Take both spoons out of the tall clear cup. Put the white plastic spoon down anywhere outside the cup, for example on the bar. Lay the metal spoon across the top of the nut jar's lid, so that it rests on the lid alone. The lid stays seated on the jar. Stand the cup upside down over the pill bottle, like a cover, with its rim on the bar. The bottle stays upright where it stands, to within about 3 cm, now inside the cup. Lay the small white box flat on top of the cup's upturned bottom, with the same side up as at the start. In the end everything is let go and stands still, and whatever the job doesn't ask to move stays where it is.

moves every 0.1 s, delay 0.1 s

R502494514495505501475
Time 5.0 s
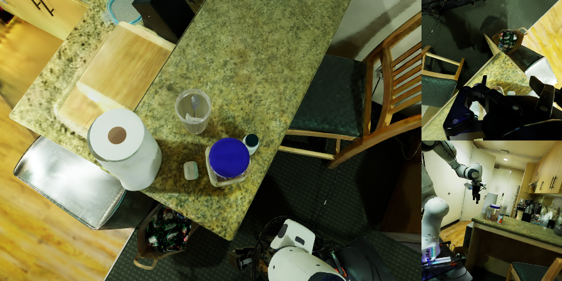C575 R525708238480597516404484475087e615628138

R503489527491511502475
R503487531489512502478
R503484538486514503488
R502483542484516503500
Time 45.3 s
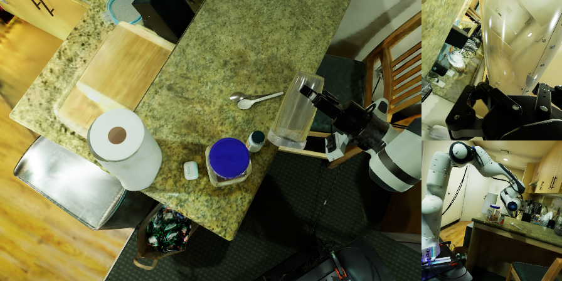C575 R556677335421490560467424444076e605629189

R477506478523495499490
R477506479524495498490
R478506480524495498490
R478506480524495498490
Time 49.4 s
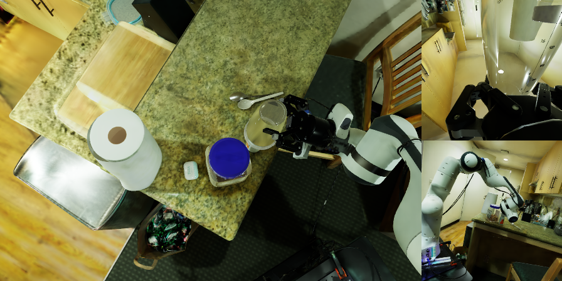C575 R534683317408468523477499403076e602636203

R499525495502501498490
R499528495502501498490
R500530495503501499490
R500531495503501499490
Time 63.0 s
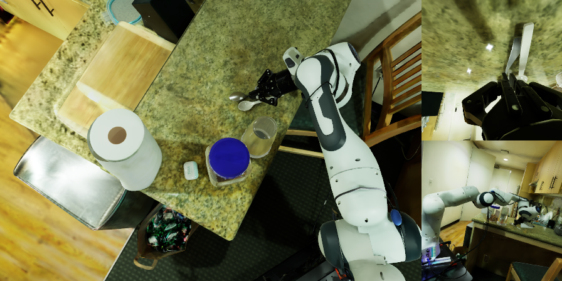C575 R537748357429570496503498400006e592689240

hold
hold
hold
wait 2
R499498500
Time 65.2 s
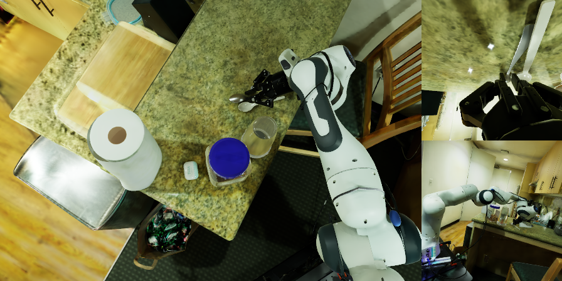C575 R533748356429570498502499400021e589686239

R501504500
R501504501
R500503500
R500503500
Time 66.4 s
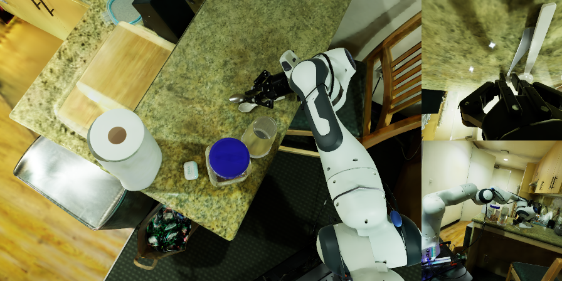C575 R533749356428569499501500400020e589684238

R500503500500499499481
R501503500500499499492
R501503500500499499492
R501503500500499499492
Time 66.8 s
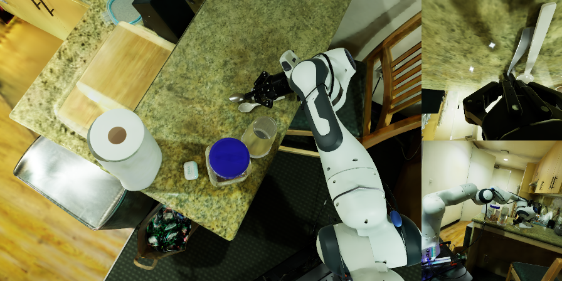C575 R533749356428569499501500400007e589683238

R501503500
R501503500
R501503500
R501503500
R501503500
R501503500
R501503500
R501503500
R501503500
R501503500
R501503500
R501503500
R500490502
R499477504
R497455502500504499492
R495436499499509499492
R492421489498514500492
R489413480498517500492
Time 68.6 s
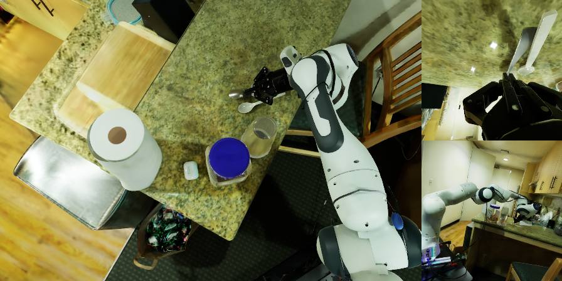C575 R532741358429570502498502400007e588680236

R492433478498514501492
R492437469497514501492
R493440464497516501492
R492435460497518501492
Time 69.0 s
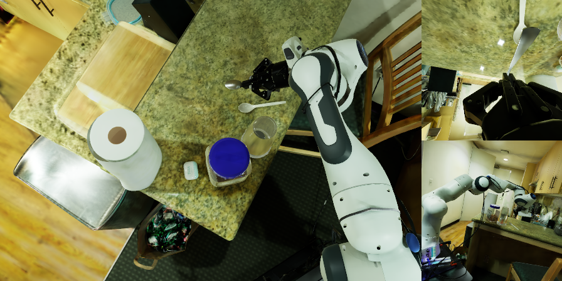C575 R528721355429570512486503401007e583663227

R490428454497519501492e506429434
R489429448497519501492e512432430
R489432444497518501492
R488445442497517502492
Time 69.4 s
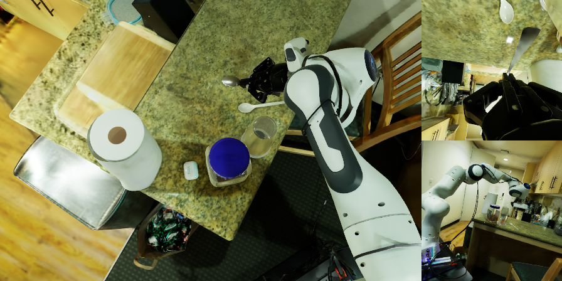C575 R524703347433570525469503405007e581647212

R489457441497516502492
R493470449497513502492
R494480448497513502492
R495485447498513502492
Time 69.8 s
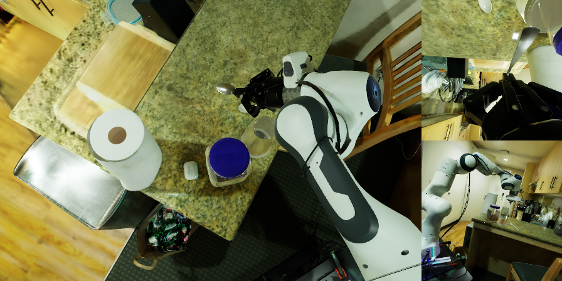C575 R519691334437570533456502410007e585635196

R495487450498513501492
R493490446498512502492
R493492444499512502492
R492494443499512502492
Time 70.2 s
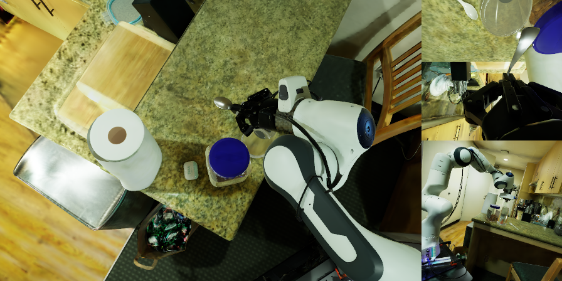C575 R516691323442571540445502416007e590630186

R494493454500508502492
R493493454500508503492
R494495454500509503492
R493496453500510503492
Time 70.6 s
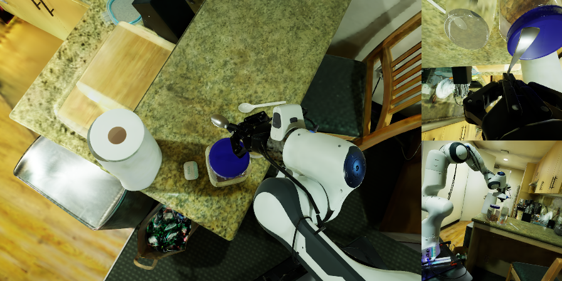C575 R514694311446571544438502421007e596627178

R492501458500509503492
R494503466501507503492
R497504476501505503492
R500499485501504503492
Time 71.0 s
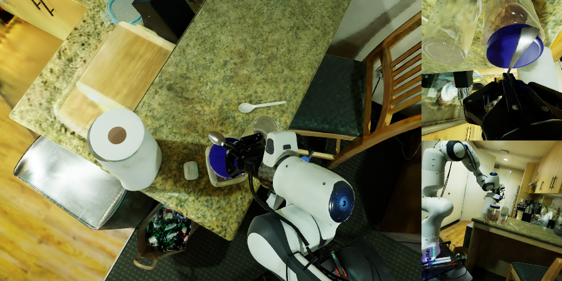C575 R511699300449572548433501426007e601625174

R500497491501503503492
R499495495501502503492
R497494496501502503492
R496494497501502503492
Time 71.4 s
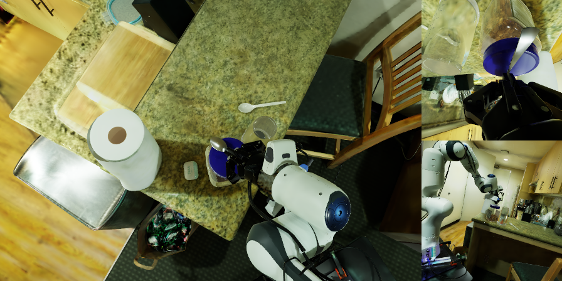C575 R512703298450572548431501427007e601625173

R495494497501501504492
R494494498501501504492
R493495499502501503492
R494493501502501503492
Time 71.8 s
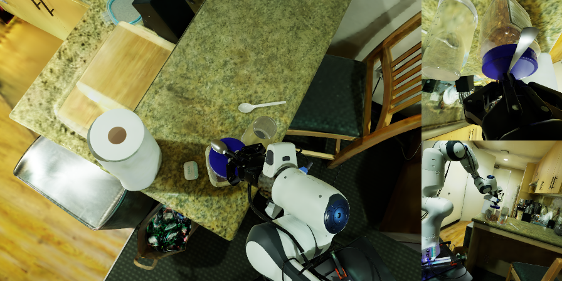C575 R512705297450572548431500428007e601625173

R494493502502501503492
R495493502
R495493502
R495493501
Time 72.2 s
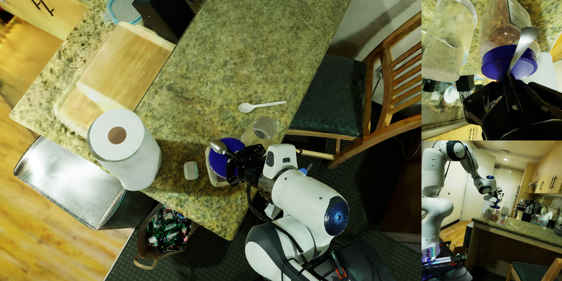C575 R512705297450571549430500428007e601625173

R495493501
R495493501
R495493502
R496493502
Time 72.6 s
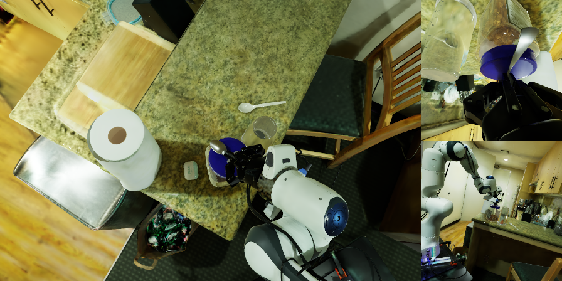C575 R512705296449570550430500428007e601625173

R497494502
R498495502
R499495502
R499496502
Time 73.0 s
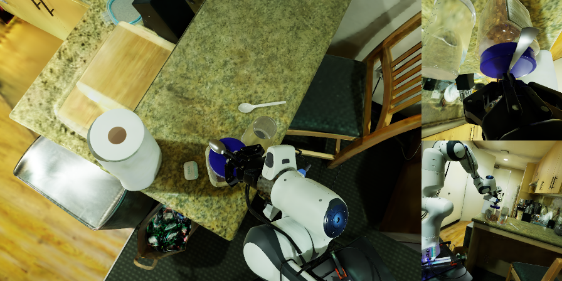C575 R511704297449570550430500429007e601625173

R499497501
hold
hold
hold
